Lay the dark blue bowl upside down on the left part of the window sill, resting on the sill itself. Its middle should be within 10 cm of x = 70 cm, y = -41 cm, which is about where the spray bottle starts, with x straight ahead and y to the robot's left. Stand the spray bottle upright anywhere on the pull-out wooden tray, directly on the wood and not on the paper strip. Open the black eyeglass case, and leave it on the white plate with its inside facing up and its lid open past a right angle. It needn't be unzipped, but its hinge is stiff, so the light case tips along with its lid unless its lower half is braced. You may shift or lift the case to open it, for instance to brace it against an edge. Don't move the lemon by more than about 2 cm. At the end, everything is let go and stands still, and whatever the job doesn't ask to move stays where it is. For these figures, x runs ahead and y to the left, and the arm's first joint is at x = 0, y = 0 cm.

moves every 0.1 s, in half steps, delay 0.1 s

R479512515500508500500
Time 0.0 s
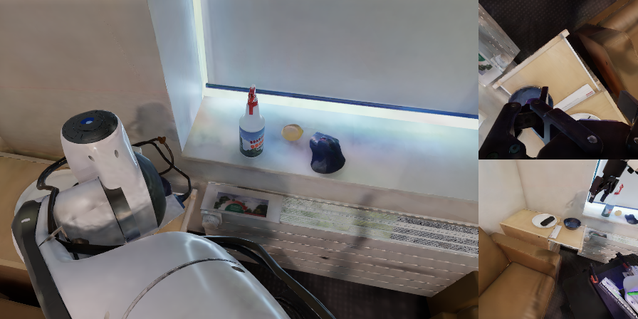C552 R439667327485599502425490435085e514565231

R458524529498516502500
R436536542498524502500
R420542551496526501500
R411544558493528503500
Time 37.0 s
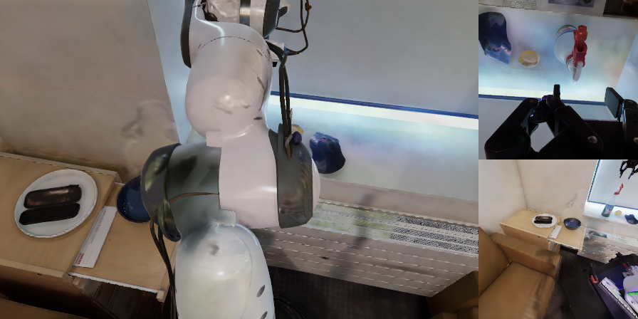C552 R509649440501598520401498515058e497588307

R514500500
R506500501
hold
R496500501
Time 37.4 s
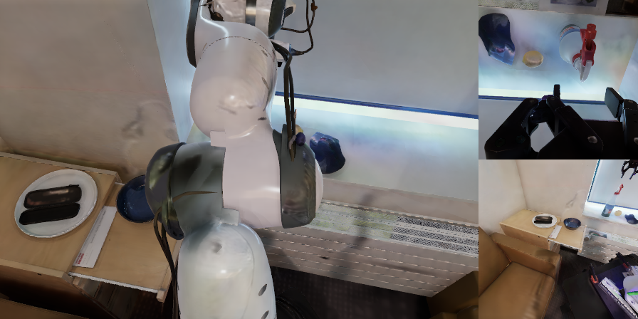C552 R512649441501598520401498517058e498588308

R496500499
R496500499
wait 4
R495522495494502499500
R491546492486502500500
R490570496482502501500
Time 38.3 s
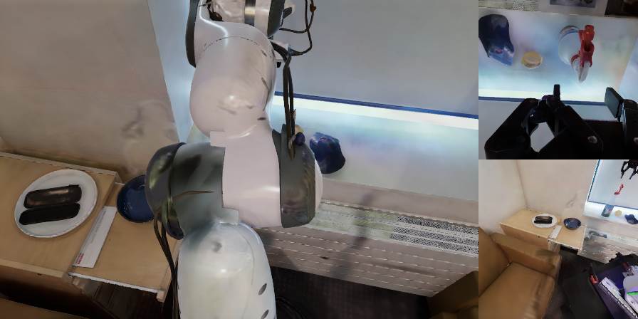C552 R511650440501598518401498517058e497589308

R493578503484500499500
R496574510488500500500
R500560510490500500500
R503544509492500501500
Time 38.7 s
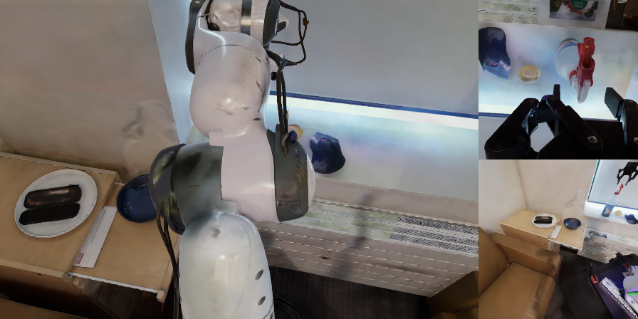C552 R509662439501600509401499517058e497594312

R503530509
R503522509
R503518509498500502500
R503518509
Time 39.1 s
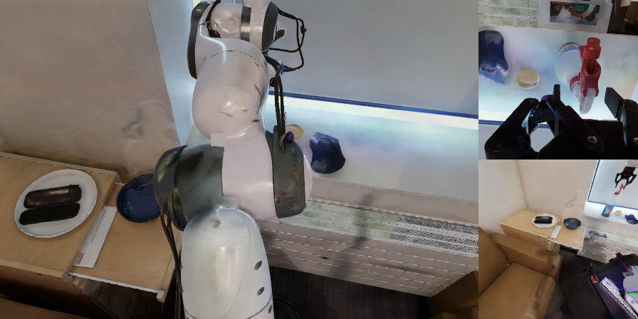C552 R509667439501600506401500517058e497598315

R503514507
R503516507498500502492
R503516507500500502492
R503512507500500500493
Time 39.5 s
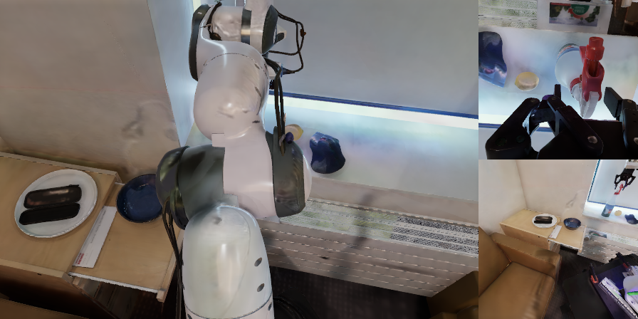C552 R509670439501600505401500517053e497599316

R503506505500500500482
R501502506502500500482
R501498506502500500482
R503498505502500500488
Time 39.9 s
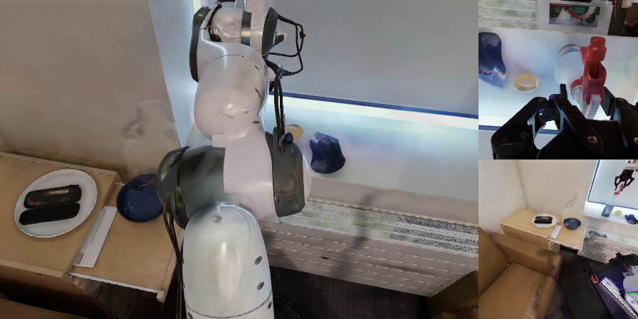C552 R509671439501600504401500517038e497600317

R503498505
R503500505
R501500504
R501500504
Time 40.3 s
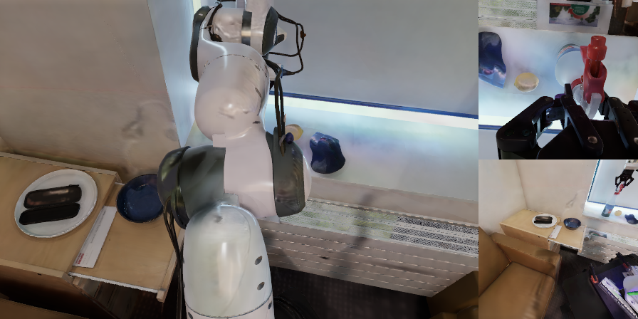C552 R510671440501600505402500517031e497600317

hold
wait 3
R500502502500500500470
R500502502500500500470
R500500500500500500472
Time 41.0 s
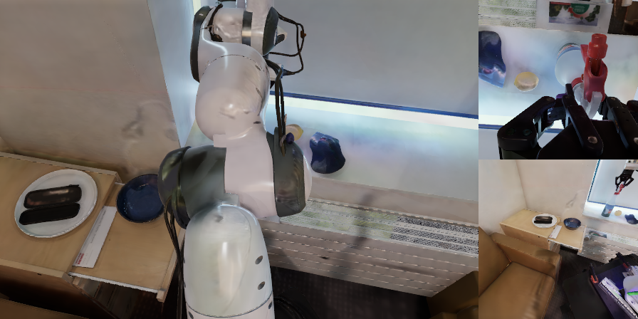C552 R510671440500600505401500517024e498600317

R500500500500500500482
R502500498500500500482
R502500498500500500482
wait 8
R500476490
R499450482
R481430458
R461414432
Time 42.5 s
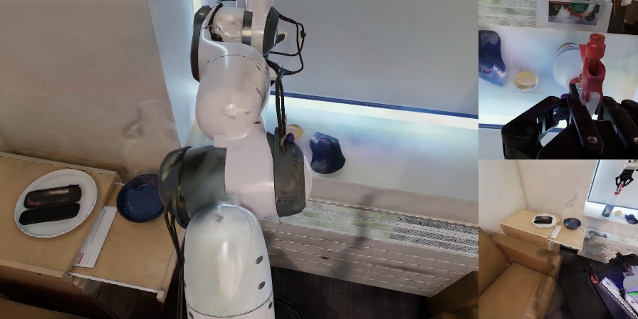C552 R510670440500600506402499517018e497599316

R440426410
R429446396
R428466390
R447482408
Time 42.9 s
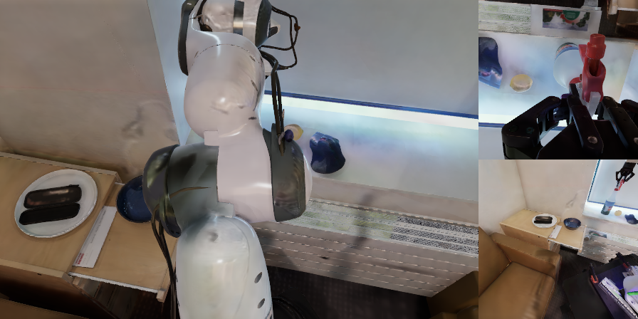C552 R502662433499600506401498517018e495591310

R453488407
R453488407
R448486402
R456484413
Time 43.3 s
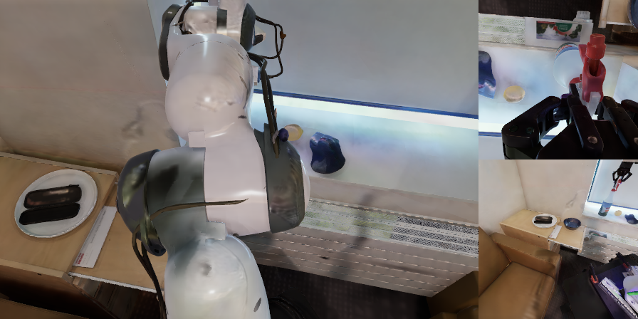C552 R493662424499600505401498517018e492583301

R455482411
R453482409
R448484404
R458484416
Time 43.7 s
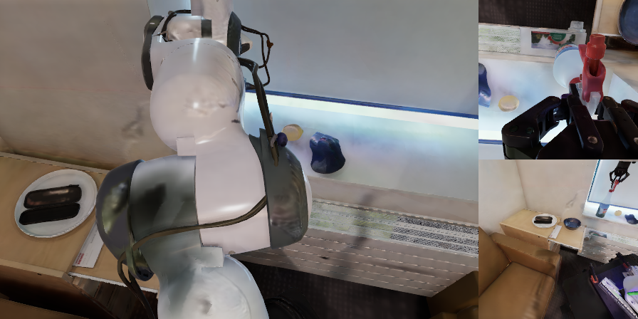C552 R485662415499600504401498517018e491577293

R454486413
R453486411
R445488405
R456486417
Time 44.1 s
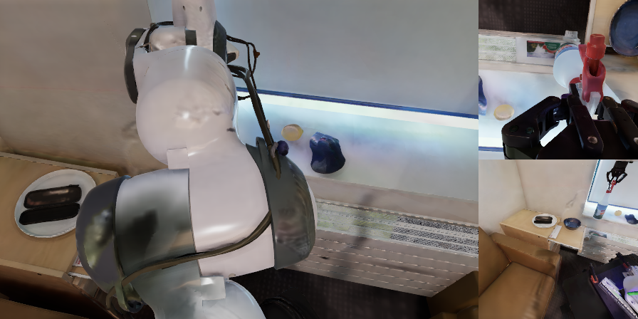C552 R477662406499600504401499517018e490572286

R452486415
R452488413
R447488406
R457488419
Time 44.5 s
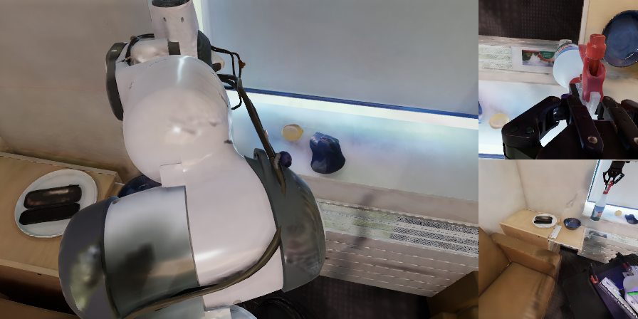C552 R469662397499600504402499517018e491569279

R456488417
R454488415
R449490408
R459490420
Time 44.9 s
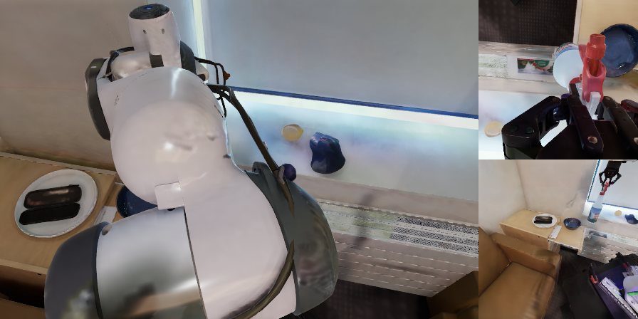C552 R461663387499600504402499517018e492567273

R457490418
R456490415
R451490408
R461490422
